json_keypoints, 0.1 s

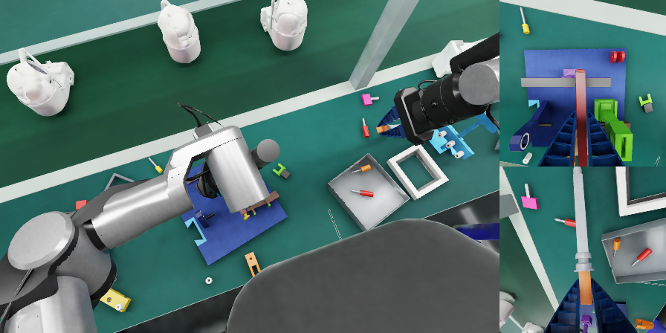R 372 -389 151, 24 26 -94, -97 3 -24, 14. L 380 3 127, 28 6 -96, 22 -98 0, 12. Camera 144 23 878, 31 -11 -94, -33 -95 0
{"right": {"points": [343.9, -419.8, 263.0, 388.7, -389.7, 154.5, 355.7, -388.6, 146.5]}, "left": {"points": [347.2, -4.8, 241.6, 383.7, -13.0, 126.5, 376.7, 18.1, 126.5]}}

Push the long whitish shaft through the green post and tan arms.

{"right": {"points": [356.8, -438.2, 298.2, 396.0, -392.3, 194.0, 377.1, -386.3, 191.5]}, "left": {"points": [347.0, -4.9, 241.5, 382.2, -7.2, 126.4, 377.8, 12.3, 126.4]}}
